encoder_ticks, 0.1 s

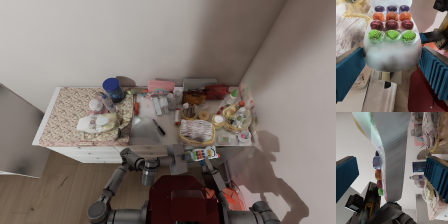R joints 50 -101 46 125 -11 7 -105, 284 -127 178, 88 40 24, 15 24 -96, 74. L joints -150 -103 159 -123 -39 97 -26, 297 -55 200, 27 -66 -70, -96 -18 -20, 60. Camera 76 50 1128, 48 3 -88, 1 -100 -2
2612,902,2567,3465,1924,2132,854,74,337,876,3858,648,1604,3156,1750,60

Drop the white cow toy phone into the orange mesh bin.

2626,897,2569,3463,1922,2120,853,73,337,876,3858,648,1604,3156,1750,20
